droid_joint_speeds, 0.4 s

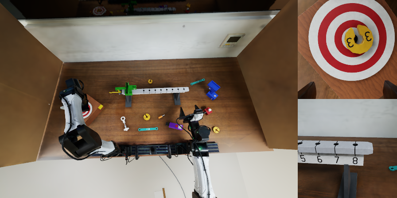R joints -1 0 0 -5 -7 4, 243 -229 180, 99 10 -8, 10 -99 -4, 93. L joints 26 95 81 -66 -18 -78, 279 444 168, -1 34 -94, 96 27 9, 61. Camera 40 22 909, 35 0 -94, -3 -100 -1

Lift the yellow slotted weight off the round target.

[0.00, 0.00, 0.00, 0.00, 0.00, 0.00, 0.00, 0.25, 0.60, 0.60, -0.39, 0.22, -0.29, 0.35]
